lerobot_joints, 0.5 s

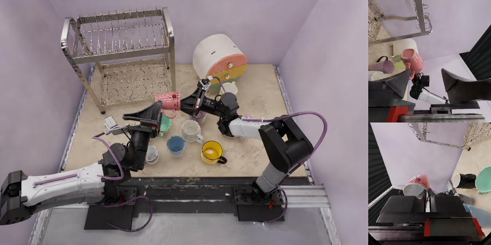R joints 30 99 46 65 -43 93, 299 34 261, 28 95 14, 13 11 -99, 6. L joints -68 48 27 41 -60 -66, 224 95 336, 98 -13 16, -17 -10 98, 89. Camera -114 10 858, 49 -1 -87, 0 -100 1
{"right_j1.pos": 29.7, "right_j2.pos": 99.3, "right_j3.pos": 46.4, "right_j4.pos": 64.5, "right_j5.pos": -43.3, "right_j6.pos": 93.0, "right_grip.pos": 7, "left_j1.pos": -68.1, "left_j2.pos": 48.2, "left_j3.pos": 27.0, "left_j4.pos": 41.1, "left_j5.pos": -59.8, "left_j6.pos": -66.0, "left_grip.pos": 100}

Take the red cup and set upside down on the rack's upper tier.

{"right_j1.pos": 29.6, "right_j2.pos": 96.2, "right_j3.pos": 46.7, "right_j4.pos": 68.8, "right_j5.pos": -41.1, "right_j6.pos": 93.6, "right_grip.pos": 0, "left_j1.pos": -68.7, "left_j2.pos": 48.0, "left_j3.pos": 25.6, "left_j4.pos": 40.8, "left_j5.pos": -61.6, "left_j6.pos": -67.4, "left_grip.pos": 100}
